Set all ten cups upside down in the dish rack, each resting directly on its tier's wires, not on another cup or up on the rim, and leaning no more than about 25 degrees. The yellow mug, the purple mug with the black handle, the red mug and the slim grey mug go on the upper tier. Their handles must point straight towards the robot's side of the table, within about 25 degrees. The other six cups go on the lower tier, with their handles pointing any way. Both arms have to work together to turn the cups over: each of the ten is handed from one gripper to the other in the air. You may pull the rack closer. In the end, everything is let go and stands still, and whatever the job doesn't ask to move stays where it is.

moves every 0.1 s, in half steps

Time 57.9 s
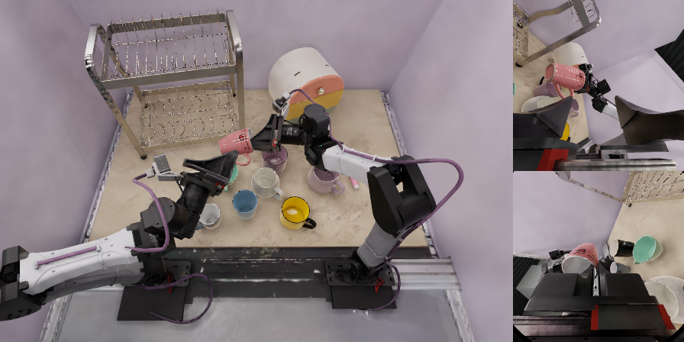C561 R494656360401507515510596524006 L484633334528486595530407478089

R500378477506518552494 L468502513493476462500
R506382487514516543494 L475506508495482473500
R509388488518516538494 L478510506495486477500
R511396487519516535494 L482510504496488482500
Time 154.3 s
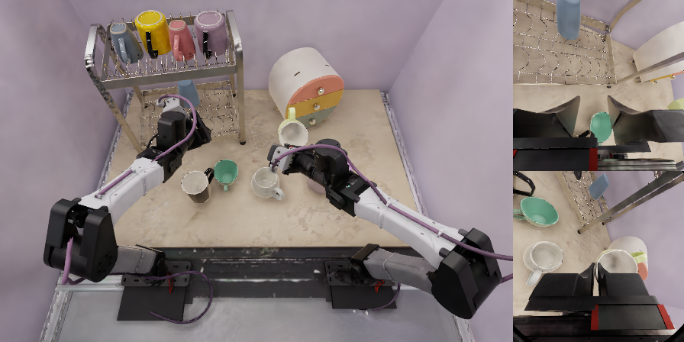C561 R521660360434530569529425560006 L455671381512548587592461509057

R448486468553462484494 L532458422459520459500
R445488468553460484494 L533454419457520461500
R445494468553460484494 L532458415454522460500
R442504467552458482494 L531460413453522461500
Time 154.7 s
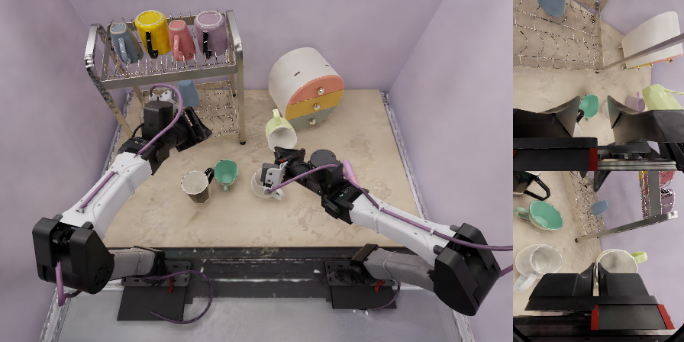C561 R513660356425522563512412546006 L459663373528558577585448508057

R443514464551458480494 L534458409452522459500
R445514463551458480494 L537454407450522460500
R446512461552458482494 L536450405450524460500
R447510460552458485494 L537450407450524460500
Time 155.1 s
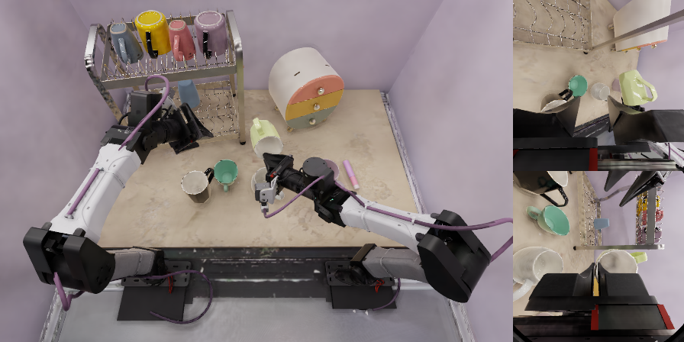C561 R506664353418520553497405531006 L462656364543564563577438510057

R448512457553456487494 L537458407448524461500
R464506464541466491494 L531480427456518470500
R468506463540468492494 L530486430456516473500
R471502464537470496494 L527484437457514475500
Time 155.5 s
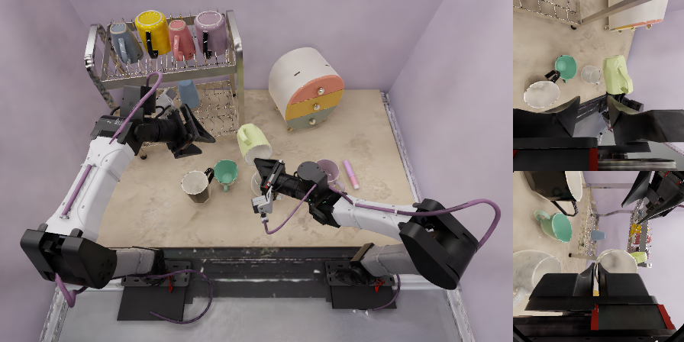C561 R499667349411518542485402511006 L466650354558567546569430515057

R471506464536470494494 L526478442459514476500
R479510466527476495494 L520480455469510479500
R484510465524478497494 L519486458471510483500
R487506468522480498494 L518488461473508483500
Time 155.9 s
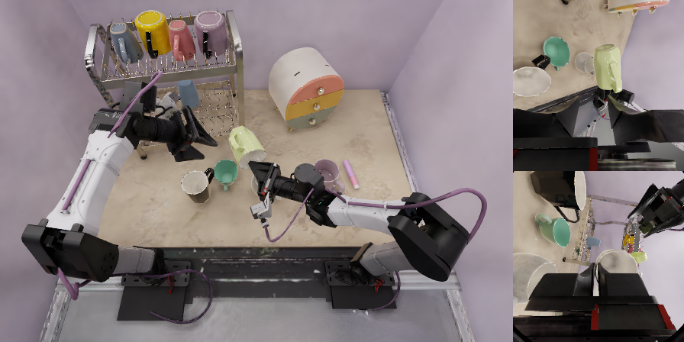C561 R496668347408517536482402499006 L469647349565568535565427519057

R487508471521482499494 L517486466475508485500
R489512471517482497494 L517486466476506484500
R489512471515482498494 L516486469477506486500
R491514470515484498494 L516486469477506486500
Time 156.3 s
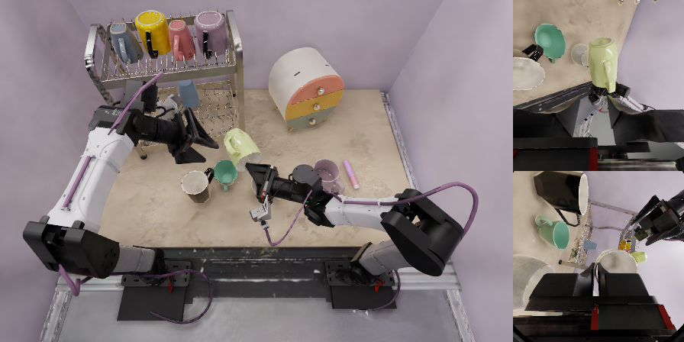C561 R494669346407516532480402491006 L470646346569567528563426522057

R491514470515484498494 L517484471477508486500
R493512474513486499494 L517486473481506488500
R499508475509488499494 L513490478484504489500
R501506478507490500494 L510492482488502491500
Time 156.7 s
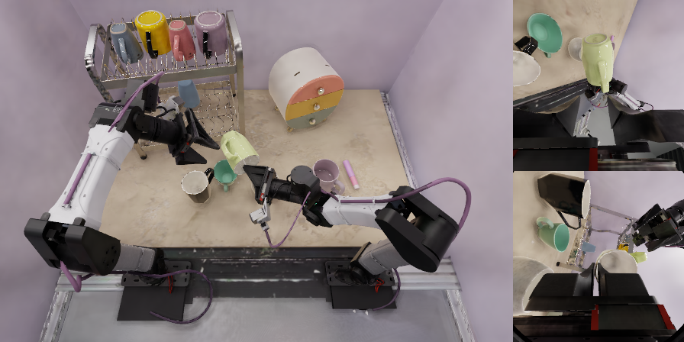C561 R492670345406516529479403487006 L471645345571566524562425524057

R504504479505492501494 L508492486488502491500
R504506479504492502494 L508492486489502493500
R504506479504492502494 L508492486489502493500
R503504482503492501494 L507494489491502494500
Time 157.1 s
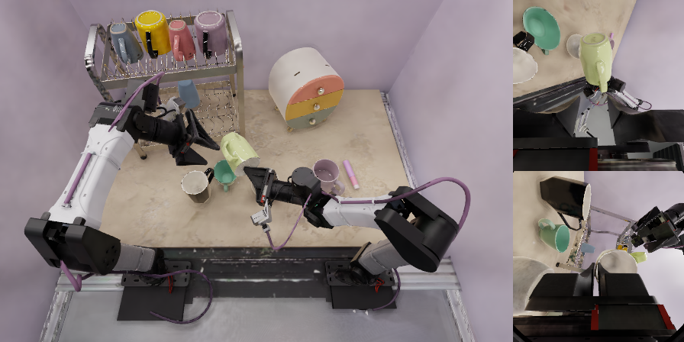C561 R493671344405516528480403485006 L472645344572566522561425526057

R500502488 L505496492494500494500
R500498496 L502498496
hold
hold
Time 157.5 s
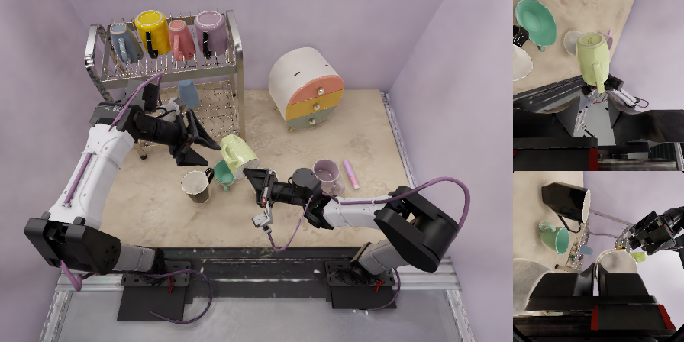C561 R492670342404515525481403483006 L472644343574564520559424527057

hold
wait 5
L506496506491496512500
L513490511483492522500
L519484516477488531500
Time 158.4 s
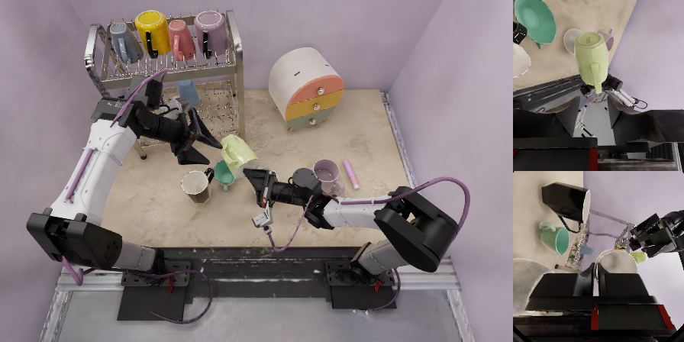C561 R492670342404515525481403483006 L474642344571568518561427530057

L518486517474486537500
L516516511477486531500
L514538508481488523500
L514554503489490516500
